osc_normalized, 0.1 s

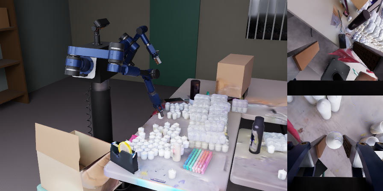R 445 -38 62, 26 25 -93, 71 -71 1, 37. L 273 485 298, 55 0 -83, 47 -83 31, 75. Camera 932 -1742 847, -32 88 -34, 94 34 0

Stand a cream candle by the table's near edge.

[0.000, 0.010, -0.034, 0.000, 0.000, 0.000, 0.32, 0.000, 0.000, 0.000, 0.000, 0.000, 0.000, -0.99]
